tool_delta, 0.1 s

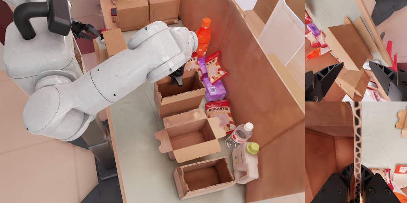R 102 788 575, -5 100 2, -28 -3 96, 5. L -334 819 922, 64 74 20, -76 56 33, 83. Camera 993, 0 86 51, 100 0 0

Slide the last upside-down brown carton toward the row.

R501500514500500500495 L501502502499500488499
